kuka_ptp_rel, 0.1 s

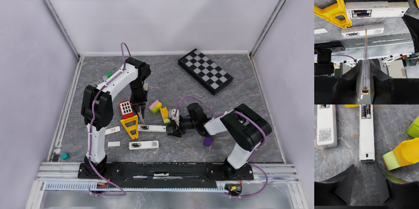R joints 35 99 26 33 -44 -28, 211 -25 22, 5 89 -45, 100 -7 -2, 43. L joints -28 120 104 -93 17 -25, 234 109 144, -41 -12 -90, 2 -99 12, 13. Camera -161 7 953, 49 3 -87, 1 -100 -3

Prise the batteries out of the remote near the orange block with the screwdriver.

R: GRIP(42.8)
L: GRIP(0.0)
